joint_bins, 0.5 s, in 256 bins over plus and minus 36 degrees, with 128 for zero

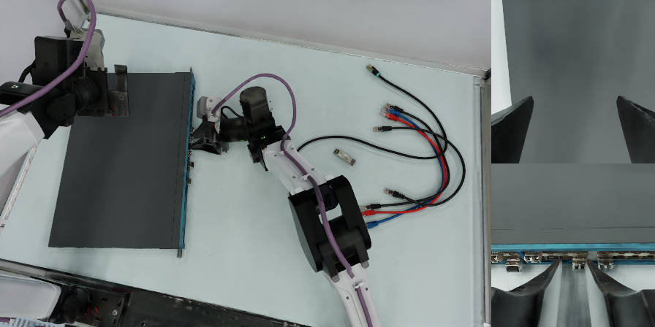R joints 34 153 110 16 -67 -22, 413 150 22, -21 96 -19, 98 21 -5, 26. L joints -1 99 75 -29 -13 -4, 425 340 137, 59 21 -78, 19 -97 -12, 88. Camera 155 -39 752, 29 7 -95, 20 -98 -1

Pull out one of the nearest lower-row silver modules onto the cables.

128 128 128 129 128 128 74 128 128 128 128 128 128 255
